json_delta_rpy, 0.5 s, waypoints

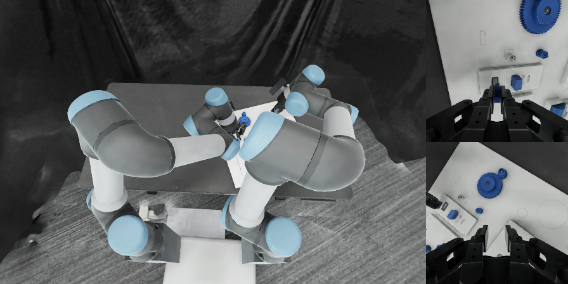R 520 -277 113, 2 35 -93, 77 -60 -21, 25. L 431 -126 58, -11 -33 -94, 28 -92 29, 9. Camera -92 -42 1046, 46 2 -89, 1 -100 -2

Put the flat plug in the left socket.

{"right": {"position": {"x": -9.5, "y": 0.1, "z": 8.2}, "rotation": {"roll": 0.0, "pitch": -15.0, "yaw": 12.5}}, "left": {"position": {"x": -0.1, "y": 0.0, "z": -0.3}, "grip": 0.00}}
